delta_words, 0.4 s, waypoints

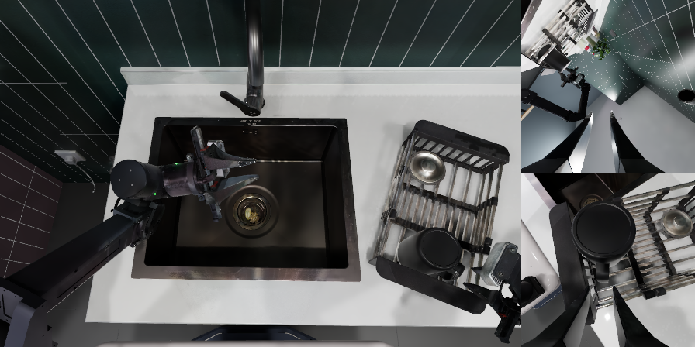R 391 654 47, -45 82 36, 62 0 78, 33. L -26 530 218, 98 -17 8, -17 -69 71, 28. Camera 758, -1 93 37, 100 1 0

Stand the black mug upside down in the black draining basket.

R right 5 up 42 near 3 tipaway 1 cw 16 tipleft 1 open 1 L right 0 tipaway 0 open 1
